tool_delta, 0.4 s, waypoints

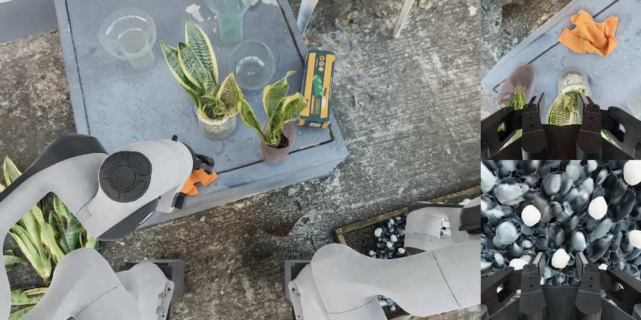R 614 1333 -8, -10 99 -2, 28 1 -96, 40. L -120 724 208, 12 93 35, -94 0 33, 42. Camera 1406, -2 96 26, 100 2 0

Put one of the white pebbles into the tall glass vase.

R499500500500500502460 L500500500499500500500
